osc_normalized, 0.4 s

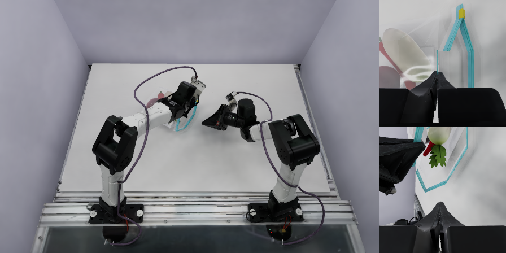R 364 -44 87, 43 84 -32, 13 -41 -90, 0. L 432 52 100, 69 -17 -70, -48 -83 -28, 1. Camera -170 29 967, 50 -1 -86, -1 -100 0

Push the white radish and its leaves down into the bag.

[0.153, 0.275, -0.089, 0.009, 0.044, -0.068, 1.00, 0.000, 0.000, 0.000, 0.000, 0.000, 0.000, 1.00]
